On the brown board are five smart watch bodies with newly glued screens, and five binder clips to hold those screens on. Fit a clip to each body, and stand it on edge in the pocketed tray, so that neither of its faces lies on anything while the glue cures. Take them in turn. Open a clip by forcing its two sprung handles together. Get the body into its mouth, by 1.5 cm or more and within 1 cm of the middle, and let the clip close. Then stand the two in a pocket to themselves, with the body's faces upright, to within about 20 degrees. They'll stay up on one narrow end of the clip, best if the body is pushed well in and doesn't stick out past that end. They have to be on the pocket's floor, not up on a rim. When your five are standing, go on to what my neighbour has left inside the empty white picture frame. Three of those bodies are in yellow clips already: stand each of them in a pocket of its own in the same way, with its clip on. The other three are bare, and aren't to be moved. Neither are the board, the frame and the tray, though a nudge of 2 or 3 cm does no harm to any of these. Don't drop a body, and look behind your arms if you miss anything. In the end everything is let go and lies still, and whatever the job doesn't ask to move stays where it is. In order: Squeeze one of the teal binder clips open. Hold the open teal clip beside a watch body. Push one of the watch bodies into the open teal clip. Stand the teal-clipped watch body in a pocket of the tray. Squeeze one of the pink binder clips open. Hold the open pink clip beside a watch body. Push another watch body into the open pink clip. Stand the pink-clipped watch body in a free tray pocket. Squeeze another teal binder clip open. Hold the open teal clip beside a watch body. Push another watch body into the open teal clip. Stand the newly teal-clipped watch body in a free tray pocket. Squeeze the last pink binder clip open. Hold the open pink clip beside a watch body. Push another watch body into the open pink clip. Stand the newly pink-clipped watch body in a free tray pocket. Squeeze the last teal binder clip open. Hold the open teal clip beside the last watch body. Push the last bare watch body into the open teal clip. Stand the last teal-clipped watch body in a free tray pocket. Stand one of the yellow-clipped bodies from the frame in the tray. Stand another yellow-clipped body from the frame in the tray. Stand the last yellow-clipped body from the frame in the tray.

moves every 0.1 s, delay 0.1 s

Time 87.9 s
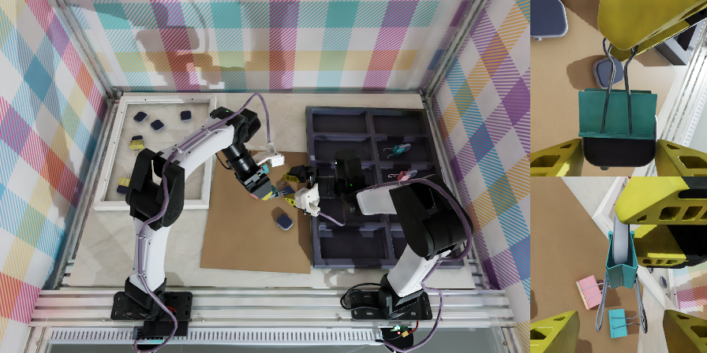C560 R513711365406530517483417554053 L500711358544580460538443427045

hold
R492498494500505497500
R484495488500509494500
R478492482500513492500
R478489479501515493500
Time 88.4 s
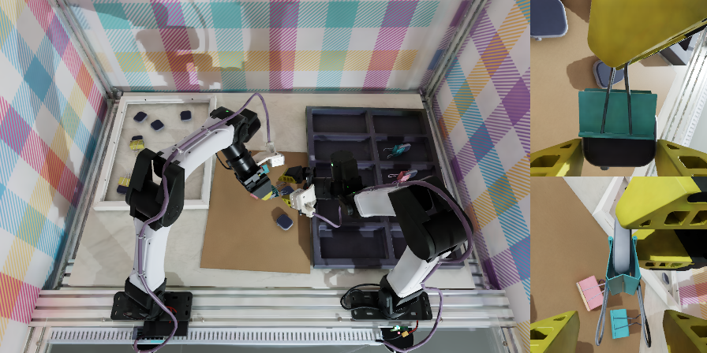C560 R510710363408533520482418554053 L500711358544580460538443427045

R490494489500514495500
R501501498499512496500
R506504502498509497500
R507503500499506498500
